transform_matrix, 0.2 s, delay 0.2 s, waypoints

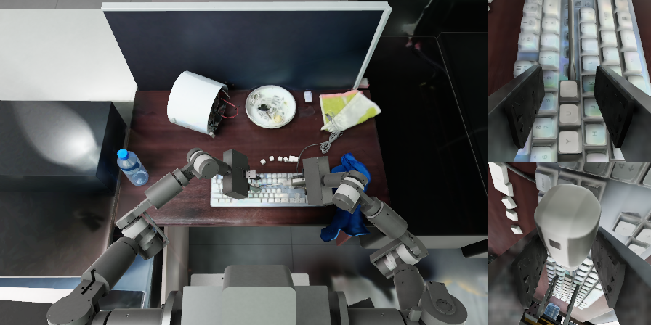R 477 -175 67, 32 41 -86, -91 -11 -39, 32. L 481 -25 42, 0 -64 -76, -100 -1 0, 37. Camera 24 20 1209, 42 0 -91, 0 -100 0
right matrix: 0.258 -0.913 0.316 0.477 -0.906 -0.114 0.409 -0.175 -0.337 -0.391 -0.856 0.067; gripper: 0.032
left matrix: 0.003 -1.000 0.004 0.481 -0.765 -0.005 -0.644 -0.025 0.644 -0.001 -0.765 0.042; gripper: 0.037

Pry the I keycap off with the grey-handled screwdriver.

right matrix: 0.252 -0.914 0.316 0.477 -0.897 -0.099 0.430 -0.175 -0.362 -0.392 -0.846 0.071; gripper: 0.000
left matrix: -0.005 -1.000 0.013 0.481 -0.769 -0.004 -0.639 -0.025 0.639 -0.013 -0.769 0.042
